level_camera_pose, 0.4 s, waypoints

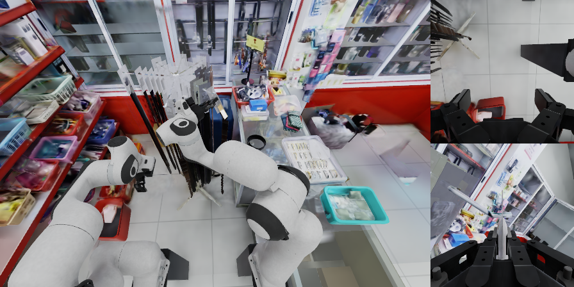R -12 519 689, 66 0 75, 61 -58 -53, 9. L -365 812 395, 1 100 -2, 4 -3 -100, 85. Camera 1125, -1 78 62, 100 1 0
R497630422566500575561442447009 L409703349501600498504497400085

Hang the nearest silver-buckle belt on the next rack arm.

R495632425566499575566453442000
